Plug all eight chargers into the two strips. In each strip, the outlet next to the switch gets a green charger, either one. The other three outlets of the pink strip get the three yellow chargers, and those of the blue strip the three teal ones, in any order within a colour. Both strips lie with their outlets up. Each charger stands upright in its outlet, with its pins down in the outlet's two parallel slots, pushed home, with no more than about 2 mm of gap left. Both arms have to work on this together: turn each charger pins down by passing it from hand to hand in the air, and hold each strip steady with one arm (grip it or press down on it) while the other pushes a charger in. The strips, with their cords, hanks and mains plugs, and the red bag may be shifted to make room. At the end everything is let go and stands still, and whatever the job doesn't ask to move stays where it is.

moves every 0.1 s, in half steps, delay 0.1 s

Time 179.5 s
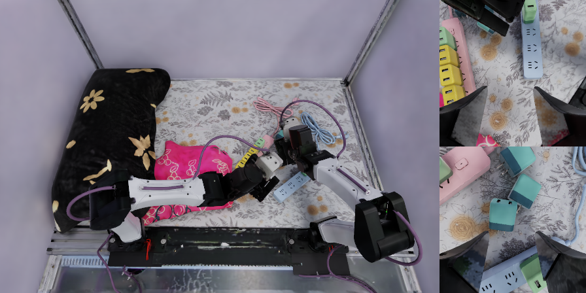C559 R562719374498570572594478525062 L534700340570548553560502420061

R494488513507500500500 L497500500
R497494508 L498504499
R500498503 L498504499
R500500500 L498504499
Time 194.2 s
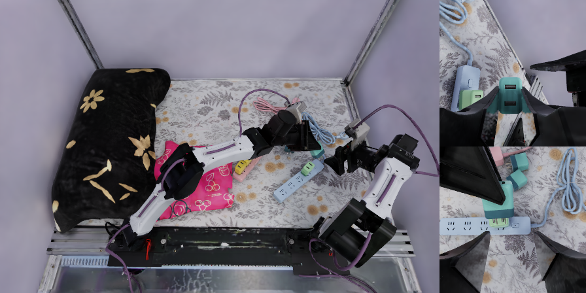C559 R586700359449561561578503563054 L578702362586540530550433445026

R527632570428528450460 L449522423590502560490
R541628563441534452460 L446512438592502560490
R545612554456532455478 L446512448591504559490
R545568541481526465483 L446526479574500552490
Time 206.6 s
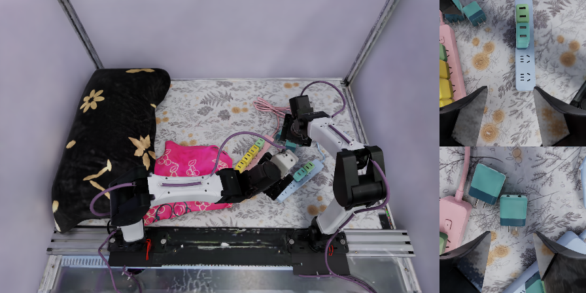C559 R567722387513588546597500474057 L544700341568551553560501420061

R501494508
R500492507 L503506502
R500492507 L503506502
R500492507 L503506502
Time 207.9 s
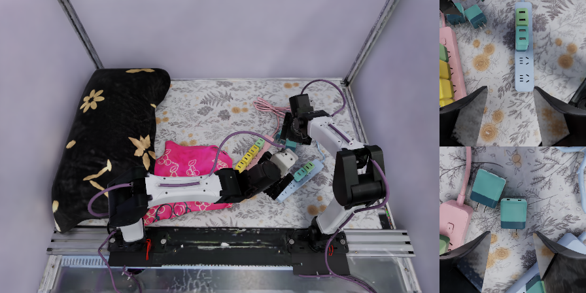C559 R567721388513587547596500474057 L544700341568551553561501421061

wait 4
R501506496
R501514496500502500500
R502530494
R502548490498506499500
R505568486497506498500
R505580486497508498500
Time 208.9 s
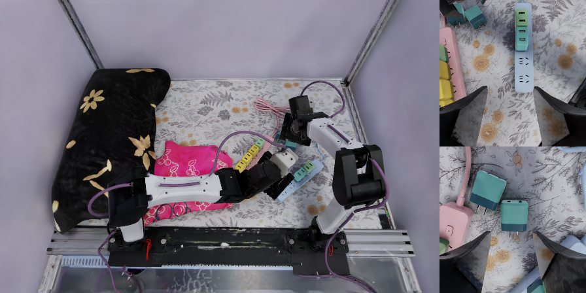C559 R567725388513587547596500472057 L544700341568551553561501421061

R504572491
R502560497
R502540501
R500526503
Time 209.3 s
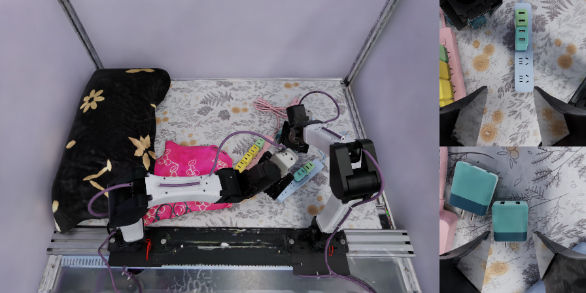C559 R567735387514588545596500470057 L544700341568551553561501421061

R501518498
R502514494
R502514490
R504514488
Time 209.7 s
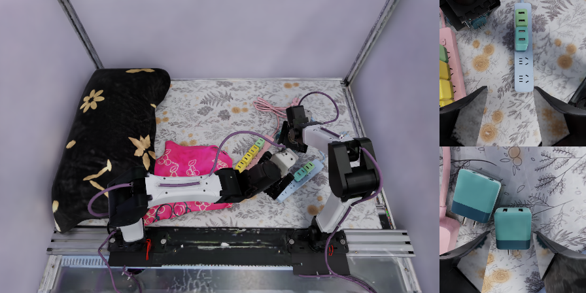C559 R567735389514587547595501470057 L544700341568551553561501421061

R503514485
R503512485
R501506491 L499498504500500497500
L499496504495500497500
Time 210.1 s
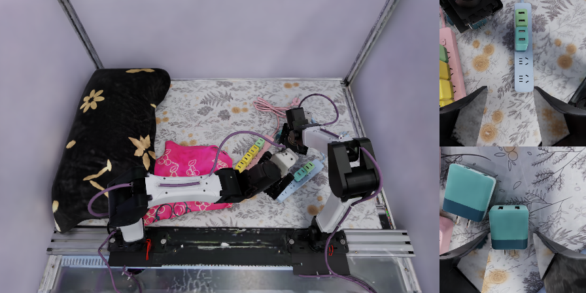C559 R568737387515587546595499470057 L544700341568551552560501420061

L500490517484502489500
L501482530474504482500
R498502499500498500460 L501470552456506472500
R500502497499498502460 L504456561446510462500
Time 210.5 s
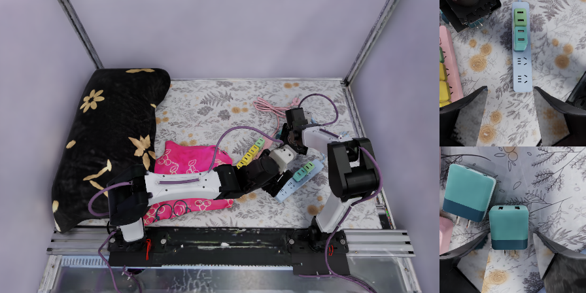C559 R568737387516587547595499470046 L544700345570553548560491421061

R500502497499498502460 L509448557438514456500
R498502496499498502460 L513452548433520456500
R498490496499498502460 L519458540431526456500
R500478497499498502460 L521462537429530455500
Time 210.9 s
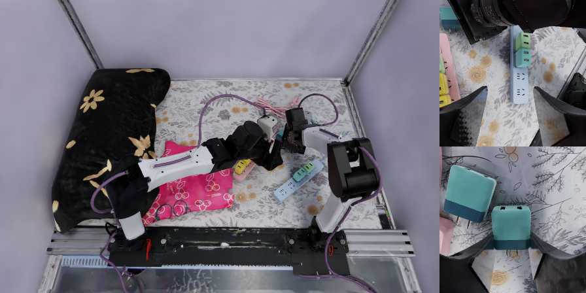C559 R568737387516587547595499470041 L543693359581548532554457428061

R498450496 L519460533431530456500
R499420494500496503490 L517452531435532457500
R500388483510482510490 L519452518448530463500
R498360482525470517490 L519454508459528469500
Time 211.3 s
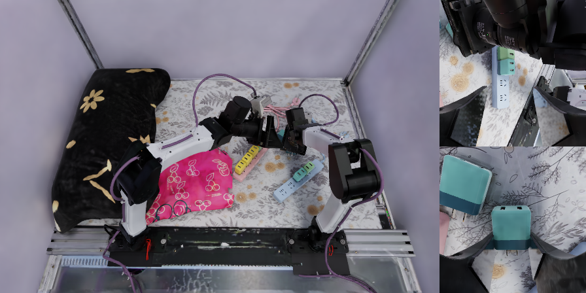C559 R568734384515589544596498471041 L545689370591539512539427443061

R501350464543450523490 L527470490473522479500
R508362437553436525490 L534482480483516486500
R507388417560424515490 L542492475491512491500
R497392424570416508490 L546498476497510493500
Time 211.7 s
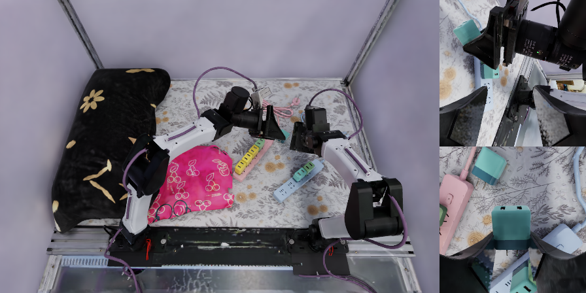C559 R571714374495577563599513492041 L548687371594533503530419450061

R486394444577418498490 L539498479499510494500
R482396456577420491490 L529498483499508494500
R481416472564436489490 L516496491501504496500
R480434483550448488490 L509494494
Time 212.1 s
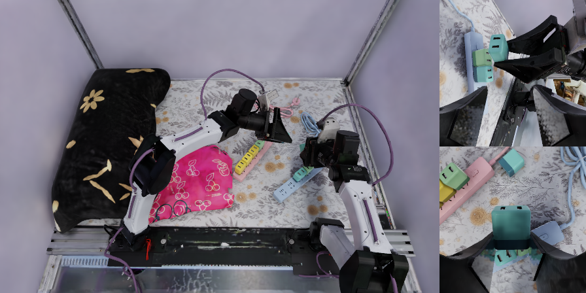C559 R572702363474554580596509526041 L552688369594533500529418450061

R480454498533462491490 L507492493
R482466505523474494490 L507494493
R487472508517482497490 L507494493
R493474510516488499490 L507496493
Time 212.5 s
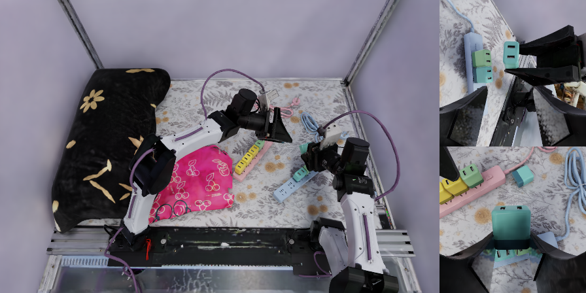C559 R570700361465547581592503538041 L552687369595532500528418450061

R496474509513492499490 L506498492
R498474510513492499490 L503500495
R499478509510494500490
R497482508507496500490
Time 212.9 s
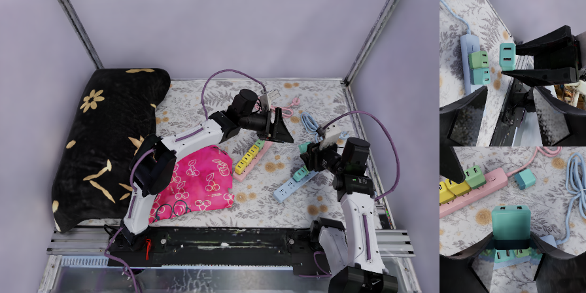C559 R570698362462544581591501542041 L553687368595531500526418449061

R498484506506498499490
R499488504
R500490503
R500490503
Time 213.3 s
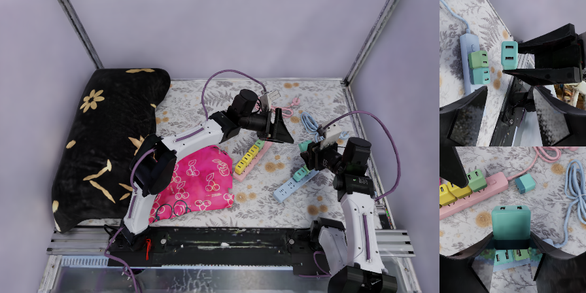C559 R570697363462543582591500542041 L553687368595531499526418449061

R500492500
R500492500
R502492501
R502496501
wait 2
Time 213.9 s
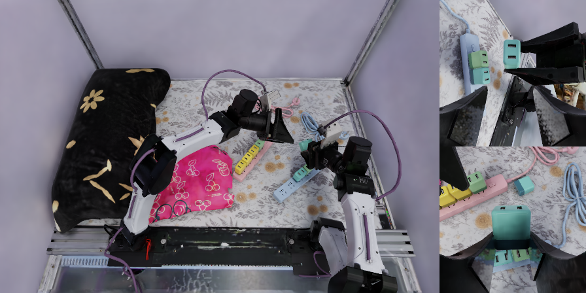C559 R570696363462542582591500542041 L553687368595531499526418449061

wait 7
L504502501
L510502500
L527504499501500498500
L543506498
L562512495503500500500
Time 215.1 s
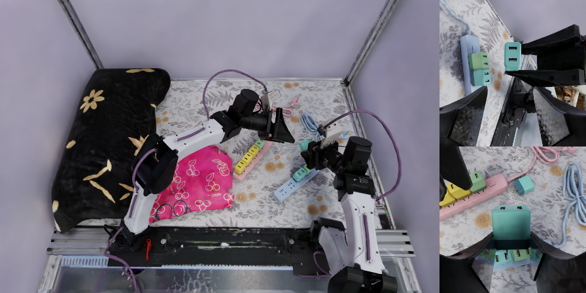C559 R570696363462543582591500542041 L556688368595530499525418449061

L572516494
L571516496
L563518500
L547516503500494503481
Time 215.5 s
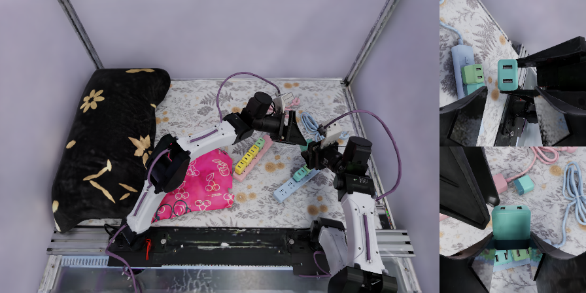C559 R570696363462543582591500542041 L567690367596529497523418447061

L533514506500494503481
L519510504498494503487
L510506502498494503500
L506504502
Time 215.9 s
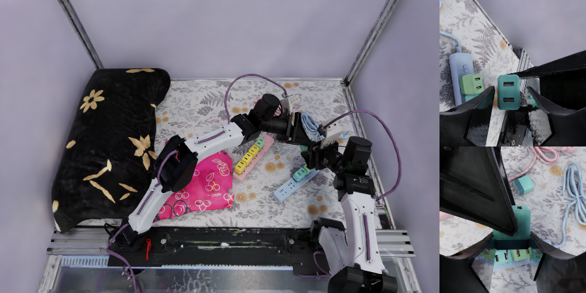C559 R570696363462543582591500542041 L571691368596529498523418447043

L503502500
L504502498
L504502498
L504502498
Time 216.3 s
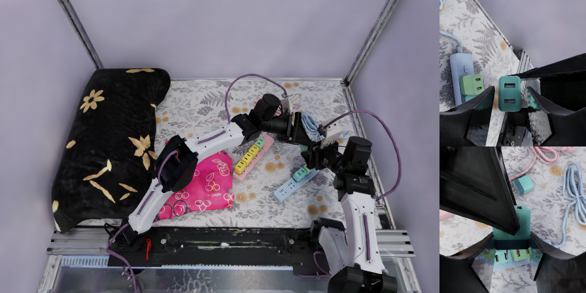C559 R570696363462543582591500542041 L571692368595530499525418448043

hold
L500500500502500501460
L499500502500500500460
L499498502501500498470
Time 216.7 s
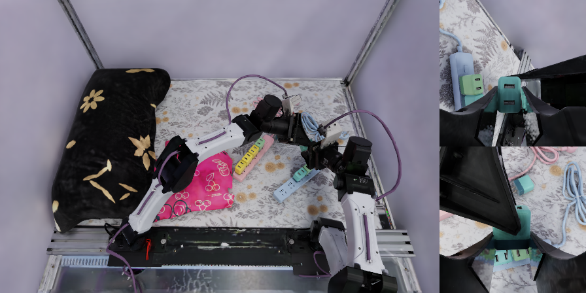C559 R570696363462543582591500542041 L571692367595531500526419448026

L500496500501502498474
L500496500501502498474
L500496500501502498474
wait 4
R500500500500500500520
R500500500499500502520
R498500499499500502519
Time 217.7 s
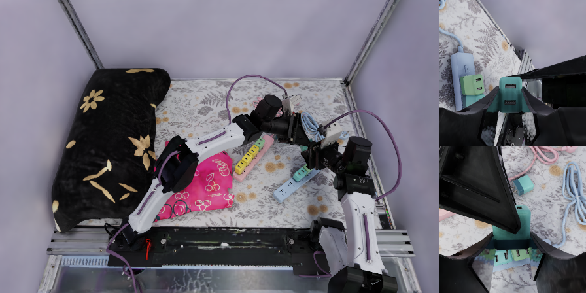C559 R570696363463543582591500542057 L572692367595530499525419448026

hold
hold
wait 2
R505494486
R510488475
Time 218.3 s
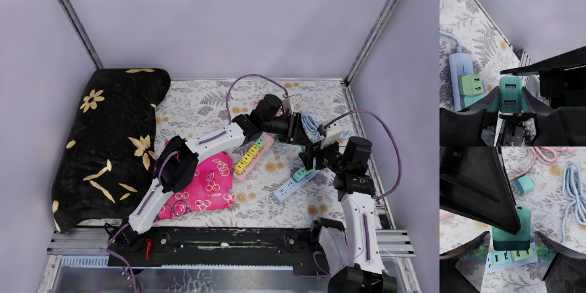C559 R570697362463544582591501541059 L572692367595530499525419447026

R519476452
R526462435
R528472446495494494500 L495510489510494507490
R523498460483492493500 L490518476519490511490
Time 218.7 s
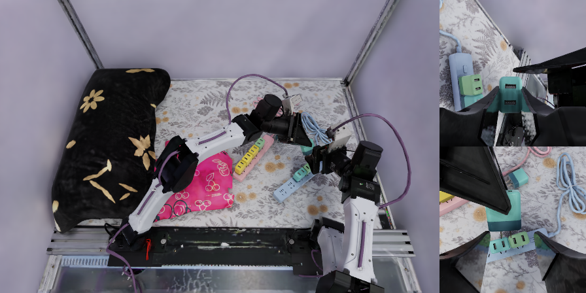C559 R577692356468542585594499535059 L572692367595530499525419447026

R524554500458492487500 L477534452542482524490
R537598531437496482500 L469530425563476532490
R554626555423504473460 L464506412586474538490
R566634566420506464460 L461488412599472540490
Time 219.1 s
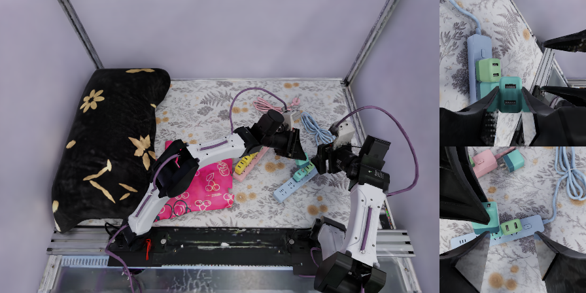C559 R580702359467564569592506538049 L568705356588546511541436436026

R569620555437508461460 L457494433602472542490
R564604545453508462478 L446520455598468549490
R547572528475506470483 L445538491581470545490
R531550522490502479500 L446544514566470539490
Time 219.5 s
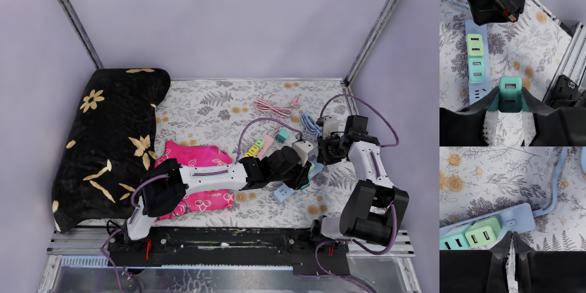C559 R588722366478588543594507533000 L567707339579551535552477417026

R519522515500500486500 L454536538544476524490
R511508512505498489500 L466530552530480513490
R505508503500498493500 L478526548518484505490
R501508498 L487526542512488504490
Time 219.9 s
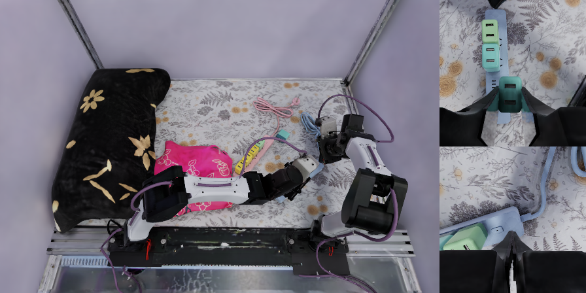C559 R590724369483588544595502532000 L563711341572551548557496418026

R499510494 L486526534508490503490
R498510496 L484526526507492505490
R498508496 L483520520505492503490
R499508494 L486516517505492503490
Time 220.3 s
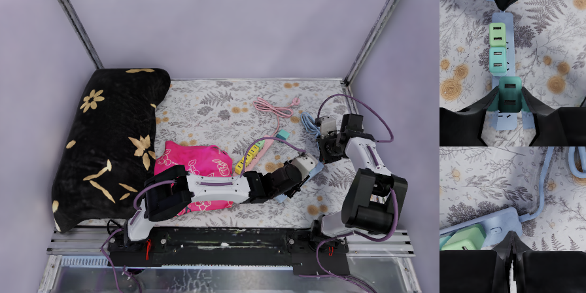C559 R590724369484589544595501533000 L563713343571550549558497419026

R499506494 L486516517505492503490
R499506494 L486516517505492503490
R499506494 L487516515504494505490
R498506496 L489510512503494502490
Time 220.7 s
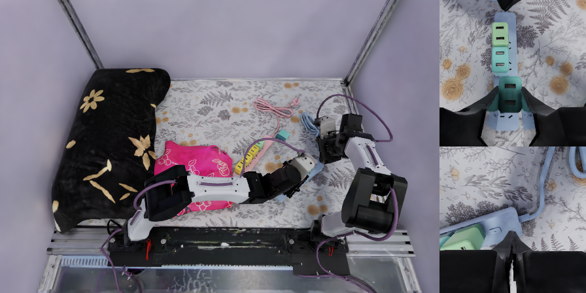C559 R590725368484589543594501533000 L562714344570550551559499420027

R498504496 L495504507
hold
hold
L502496497
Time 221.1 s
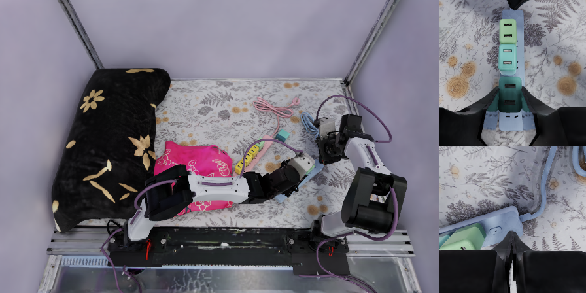C559 R590725368484589542594501533000 L561715346569550553561500421027

L502498497
L502498497
L502498497
L502498497
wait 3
R500502500 L502500501
R499506502 L502502501
R500518500 L503506507
R500528500 L503510510
R500534497 L504512512
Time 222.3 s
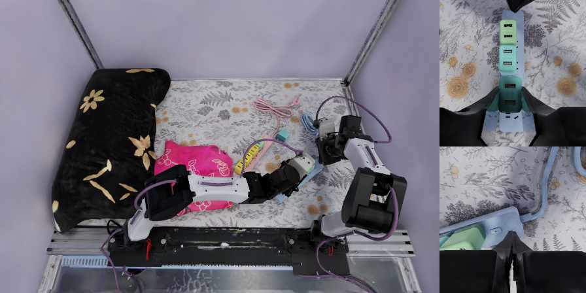C559 R590727367484589542594501533000 L562715346569549553561500421027

R500536497 L502512514
R502528497497500500500 L501510513
R502524494 L501504508
R499526487492502501500 L502502504
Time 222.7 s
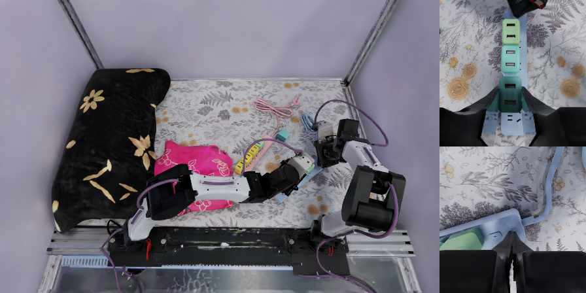C559 R590730368484589543594501533000 L562717347568550554562500421027

R499528484492502501500 L502502504
R499528484492502501500 L500504503
R499528484492500501500 L500504503
R498528482489502502500 L500504503
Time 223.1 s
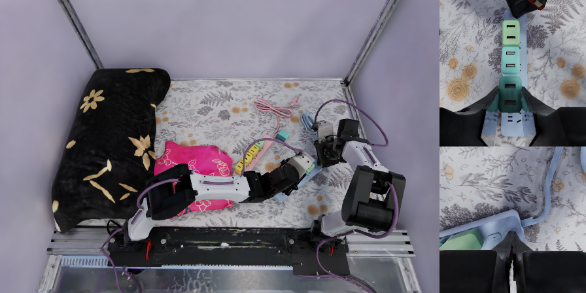C559 R590730368484589544594500533000 L562716347569549553561500421027

R498528482489502502500 L500504503
R498528482489502502500
R498528482489502502500
R498528482489502502500
